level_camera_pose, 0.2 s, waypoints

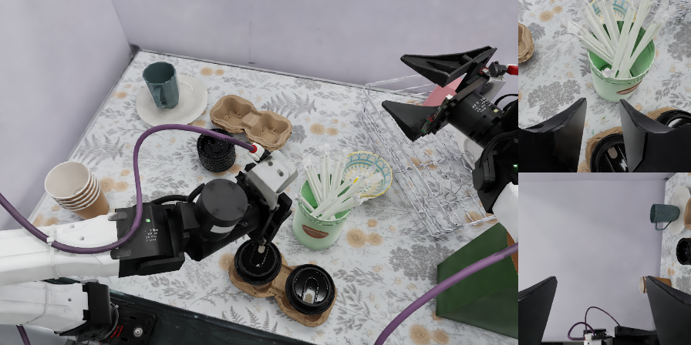R 229 409 419, -59 0 81, 0 100 0, 92. L 34 544 269, 71 38 60, 65 -1 -76, 36. Camera 750, 0 85 52, 100 0 0
R557602355441500581500600500092 L509636317571538560565499424036

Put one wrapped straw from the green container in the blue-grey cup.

L511637319571538560564500424036
